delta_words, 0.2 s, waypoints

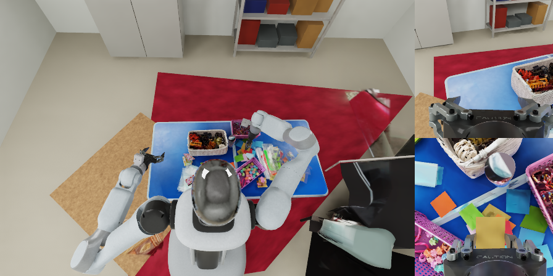R 297 1328 626, -7 99 -13, 41 15 90, 50. L -279 1190 535, 24 59 77, 95 1 -30, 101. Camera 1432, 2 89 46, 100 -2 0

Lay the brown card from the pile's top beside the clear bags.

R left 33 down 3 near 21 ccw 2 tipleft 2 close 11
